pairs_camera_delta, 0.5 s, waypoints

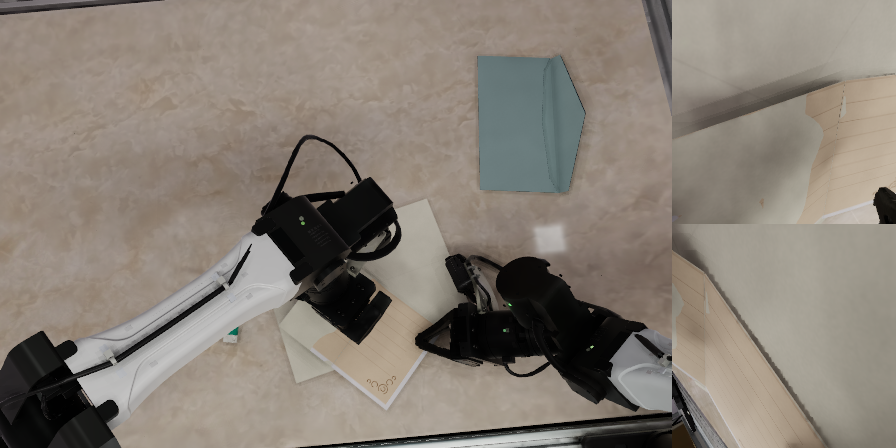R 120 156 719, -78 20 59, 62 31 72, 0. L 6 108 714, 20 44 88, 77 49 -42, 92. Camera 752, -2 -25 -97

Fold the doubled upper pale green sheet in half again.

R: position x=+18 y=+11 z=+21 rotation rx=-2.8 ry=+6.6 rz=+0.9 | L: position x=+31 y=+1 z=-53 rotation rx=-0.3 ry=+11.2 rz=-4.9 grip=+1
